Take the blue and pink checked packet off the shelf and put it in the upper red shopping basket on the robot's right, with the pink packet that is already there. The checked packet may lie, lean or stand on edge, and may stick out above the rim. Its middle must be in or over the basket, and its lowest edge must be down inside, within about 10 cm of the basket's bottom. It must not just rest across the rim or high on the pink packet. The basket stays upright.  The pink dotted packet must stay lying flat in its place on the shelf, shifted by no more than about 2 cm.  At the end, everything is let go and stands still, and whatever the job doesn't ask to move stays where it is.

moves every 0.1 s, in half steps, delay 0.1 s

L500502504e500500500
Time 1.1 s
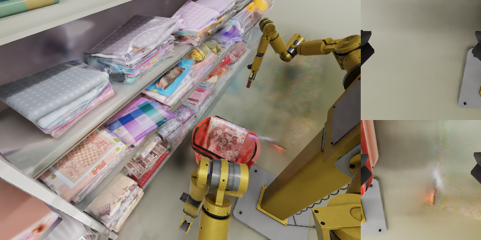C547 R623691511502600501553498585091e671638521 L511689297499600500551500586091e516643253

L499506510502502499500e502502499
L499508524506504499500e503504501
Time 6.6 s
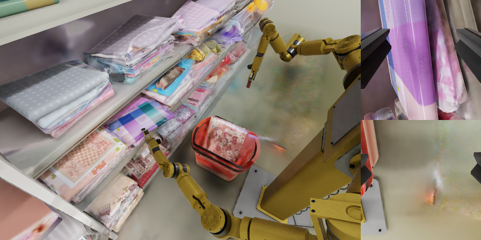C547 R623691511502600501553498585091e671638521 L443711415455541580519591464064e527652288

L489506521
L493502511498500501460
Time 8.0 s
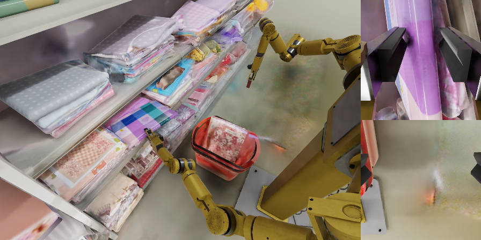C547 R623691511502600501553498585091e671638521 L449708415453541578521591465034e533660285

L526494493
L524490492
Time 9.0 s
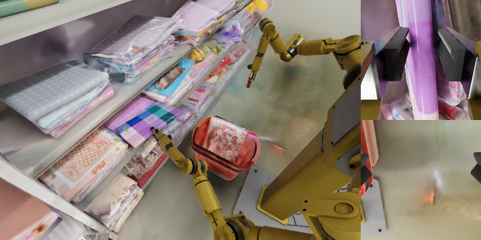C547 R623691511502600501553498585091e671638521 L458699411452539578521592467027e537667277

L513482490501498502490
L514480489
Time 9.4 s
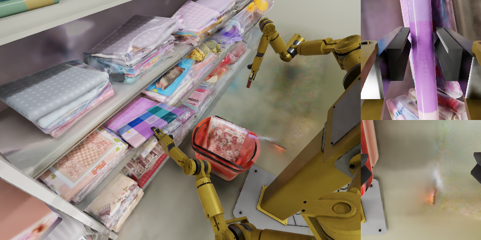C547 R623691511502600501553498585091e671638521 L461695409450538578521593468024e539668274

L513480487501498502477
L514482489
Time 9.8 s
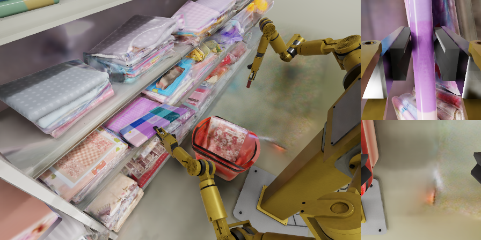C547 R623691511502600501553498585091e671638521 L464691407450537578520593469021e540669271

L514482492501498502490
L514478489
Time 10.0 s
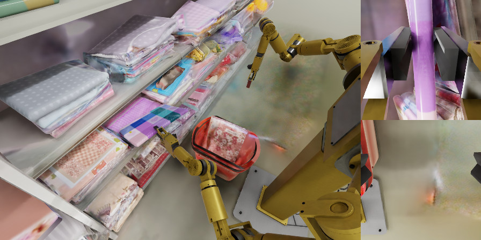C547 R623691511502600501553498585091e671638521 L465690405449537578520593469021e540669270

L517482489
L515478490503500501490
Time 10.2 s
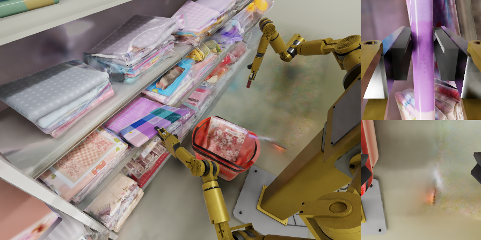C547 R623691511502600501553498585091e671638521 L466688404449537577520593469021e541670269

L514478492
L515480490
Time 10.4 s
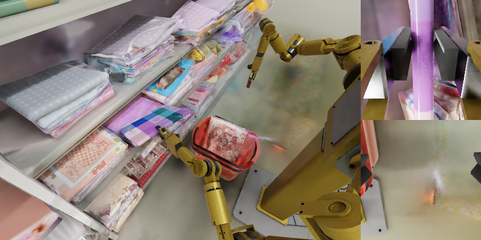C547 R623691511502600501553498585091e671638521 L468686403449536578519593469021e541671268

L510484494502498499490
L510482494
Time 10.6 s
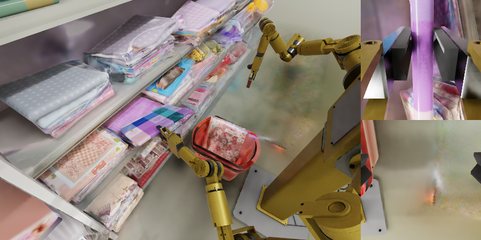C547 R623691511502600501553498585091e671638521 L469684402448536578519593469021e541671267

L514480492504498500490
L514476492
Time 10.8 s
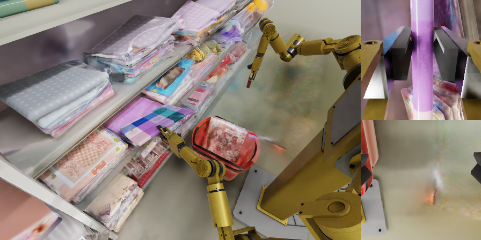C547 R623691511502600501553498585091e671638521 L470682401447536577519593470021e542671266

L515482490
L515476490
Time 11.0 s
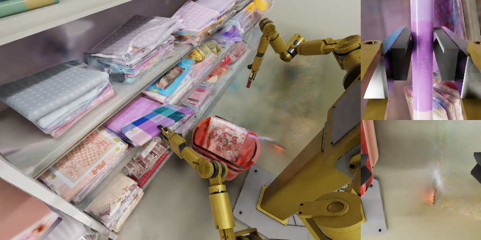C547 R623691511502600501553498585091e671638521 L472680400447535577519594471021e542671266

L516476492503500501490
L515478490
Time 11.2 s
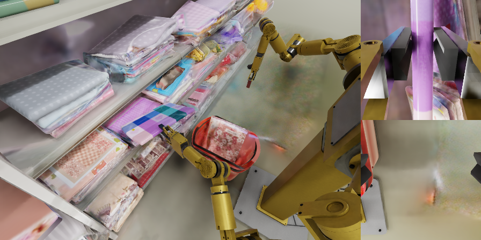C547 R623691511502600501553498585091e671638521 L474677399447534578519594471021e542672265

L512486493
L503492498
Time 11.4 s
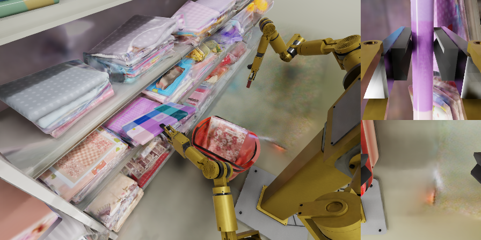C547 R623691511502600501553498585091e671638521 L475675398447534578518594471021e543672264

hold
Le508504505
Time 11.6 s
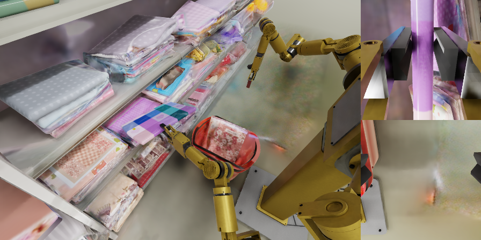C547 R623691511502600501553498585091e671638521 L475675397447534578518594471021e543672264

Le508504505
hold
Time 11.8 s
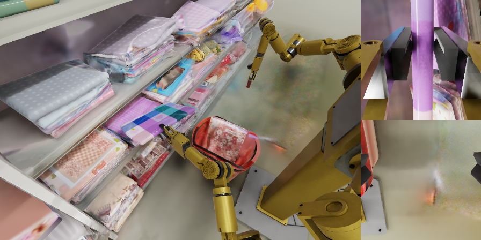C547 R623691511502600501553498585091e671638521 L474675397447534577518594471021e543672264

hold
hold
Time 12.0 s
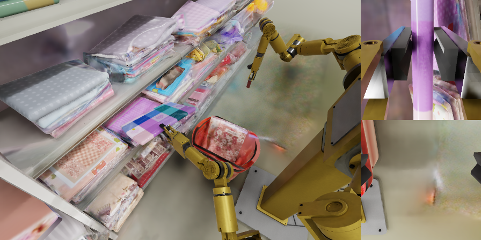C547 R623691511502600501553498585091e671638521 L475675397447534578518594471021e543672264

hold
L501500502e506504506
L506498501496498500490e504502514
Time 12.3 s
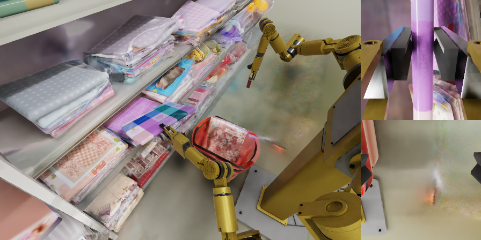C547 R623691511502600501553498585091e671638521 L475675397447534578518594471021e543672264

L513498501493500500490e499498522
L523490507488504500490e495496529
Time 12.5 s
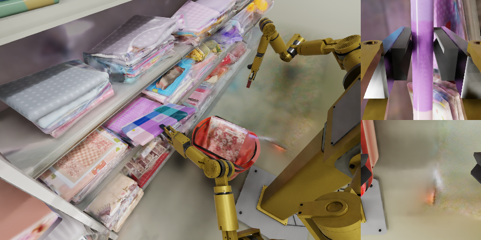C547 R623691511502600501553498585091e671638521 L475675397446536576518593469021e543672266

L528490504484504501490e492492540
L539484506482506502490e491490546
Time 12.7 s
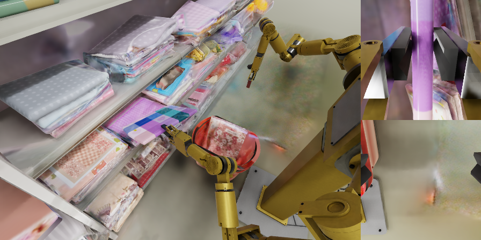C547 R623691511502600501553498585091e671638521 L478675396447541574518591462021e543671270

L550488504478510502490e491488550
L559486503476514503490e491484553
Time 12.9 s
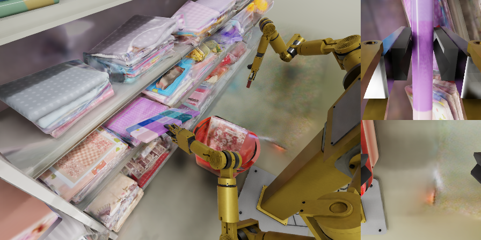C547 R623691511502600501553498585091e671638521 L482675396449547572517588455021e542671274

L564486498476516503490e491482553
L567484494475520506490e491482550
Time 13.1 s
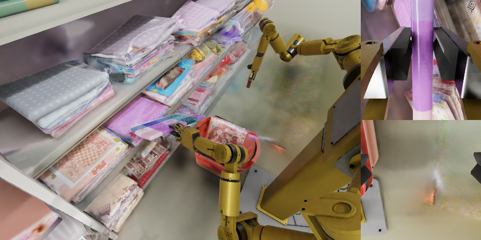C547 R623691511502600501553498585091e671638521 L489675395452553570513583446021e541669279

L567486486474522507490e493480549
L563486484476520508490e494480546
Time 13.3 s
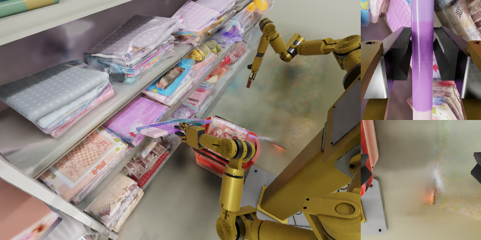C547 R623691511502600501553498585091e671638521 L496674393456560567507577436021e540667284

L553486483479518508490e495482541
L543490482483518506490e497484533
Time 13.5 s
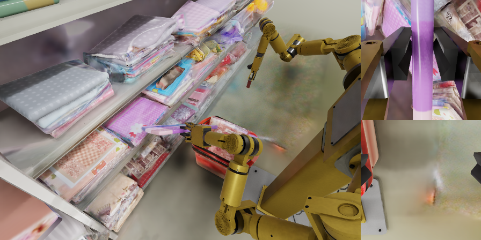C547 R623691511502600501553498585091e671638521 L502674391459565564500570429021e539665288

L532490487489514505490e498488523
L519492493493508504490e500492514
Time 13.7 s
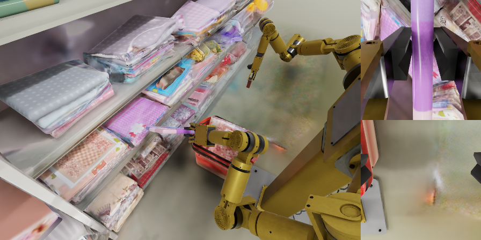C547 R623691511502600501553498585091e671638521 L506673389462568562494566425021e539663291

L507496500e500496507
hold
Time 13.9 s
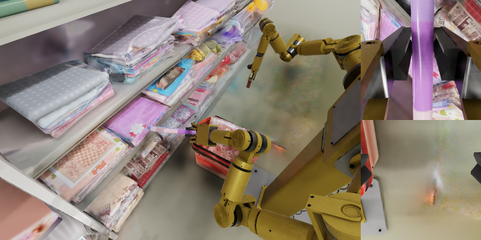C547 R623691511502600501553498585091e671638521 L508672388462569562491564424021e539663292

hold
hold
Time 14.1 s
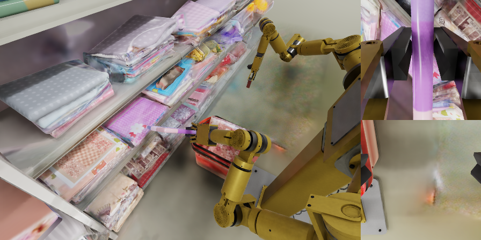C547 R623691511502600501553498585091e671638521 L508672389462569562491564424021e539663293

hold
L504502502e502500503
L515506509498502501490e503498508
L529514520496504500490e503494512
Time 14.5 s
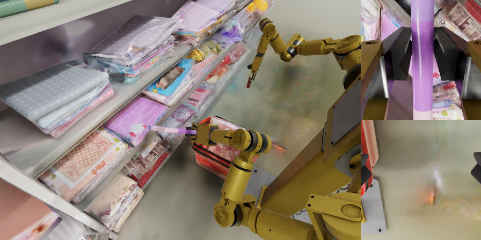C547 R623691511502600501553498585091e671638521 L509672389462569562491564423021e539663293

L541522528494504501490e503492517
L552528534493506504490e507492522
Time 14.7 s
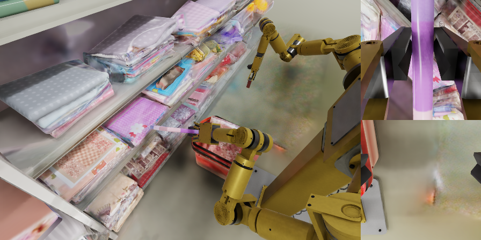C547 R623691511502600501553498585091e671638521 L512674391463570561490562422021e539662294

L563534536490510506490e509490525
L574542539488510507490e509488530
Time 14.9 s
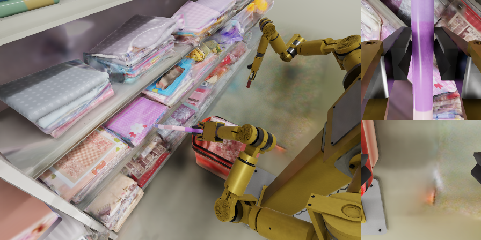C547 R623691511502600501553498585091e671638521 L518678395463571560487560421021e540661297

L579546540489510509490e511486533
L583552535487512510490e514488534
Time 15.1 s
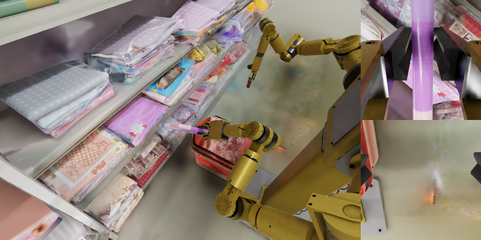C547 R623691511502600501553498585091e671638521 L526683399463573558483556419021e541660300

L584558533487512513490e516486537
L584560528488512515490e519486538
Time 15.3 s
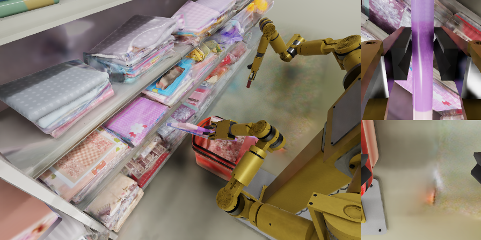C547 R623691511502600501553498585091e671638521 L535689403463574556477551417021e543659303

L582564522487512517490e522486538
L578564515488512519490e524486539
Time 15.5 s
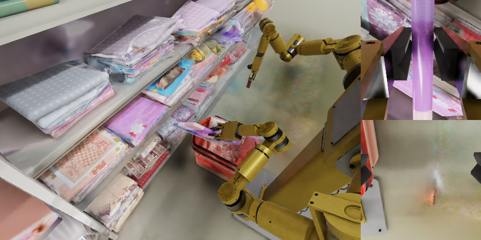C547 R623691511502600501553498585091e671638521 L543696405461574554471546416021e545657307

L570564510492512521490e525486536
L561564507493512523490e526488534
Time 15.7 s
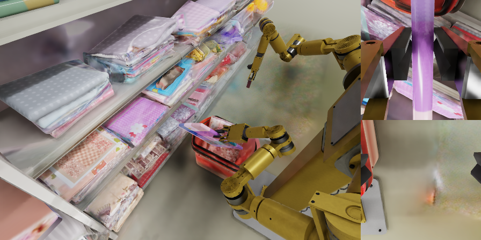C547 R623691511502600501553498585091e671638521 L551703407457573553465541416021e547656311

L550562502493512523490e527488532
L544558499496512524490e526488531
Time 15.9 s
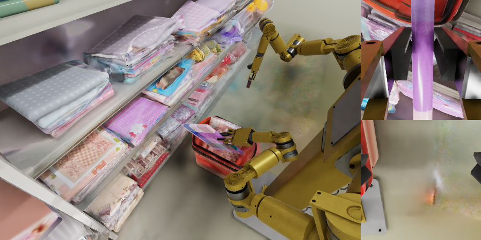C547 R623691511502600501553498585091e671638521 L558710407454571553458536416021e550655315

L533554496498512523490e527490528
L526548496498512523490e528492525
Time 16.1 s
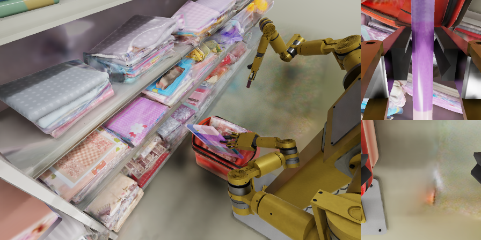C547 R623691511502600501553498585091e671638521 L562716407451568554452531418021e553653318

L518544496500512523490e526492524
L512536497502512522490e524494520
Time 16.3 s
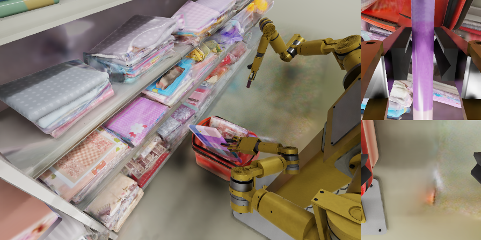C547 R623691511502600501553498585091e671638521 L564722406448564556447527420021e556653321

L503530498501510521490e522494517
L502526499501510516490e518496514
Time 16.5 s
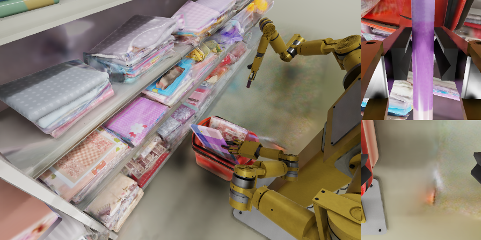C547 R623691511502600501553498585091e671638521 L565727405444558559441522423021e559652323

L500518500501510513490e515496512
L497514499503506512490e514498510
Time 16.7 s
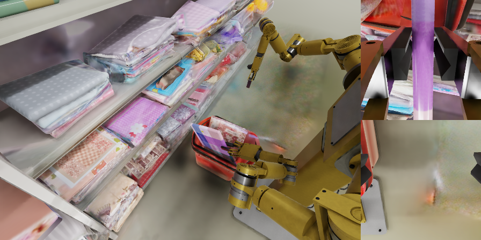C547 R623691511502600501553498585091e671638521 L565729405444556561438520424021e560652324

L498508501504504510490e511500507
L501504502e505498504
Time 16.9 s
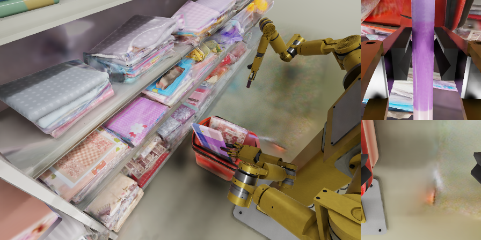C547 R623691511502600501553498585091e671638521 L565730405443553563435518426021e561651325

Le501498502
hold
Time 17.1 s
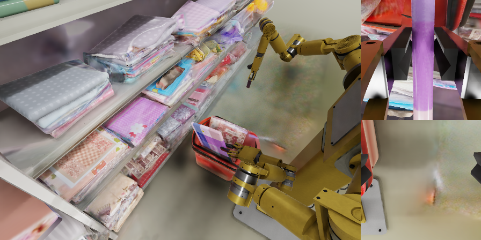C547 R623691511502600501553498585091e671638521 L565730405443552563435518426021e562651325

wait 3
L502510499501502502490
L503522498
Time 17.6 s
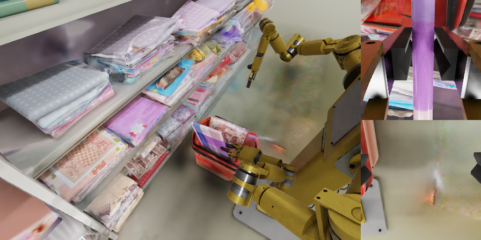C547 R623691511502600501553498585091e671638521 L565731405443552564434518427021e562652325

L504530495499500503490
L505528497500500504490
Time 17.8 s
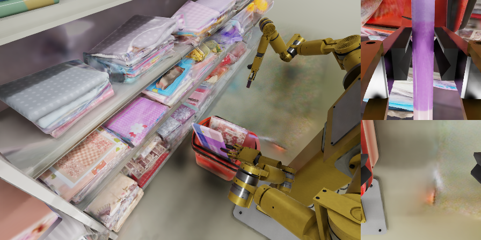C547 R623691511502600501553498585091e671638521 L565733405443551564434518427021e563653325

L508526497e513528480
L507524496501502502490e510528478
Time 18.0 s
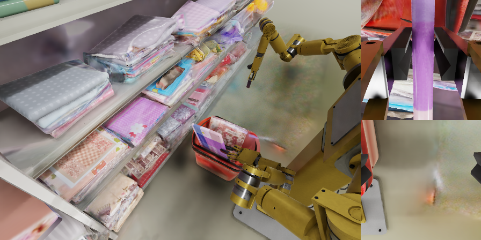C547 R623691511502600501553498585091e671638521 L566736405442550565433517427021e566655324

L504524491
L502520496501502502490
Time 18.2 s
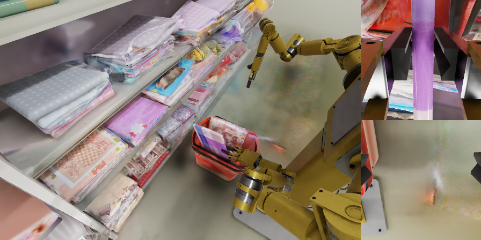C547 R623691511502600501553498585091e671638521 L567738405443550565433517428021e567658322

L503518498
L502516496
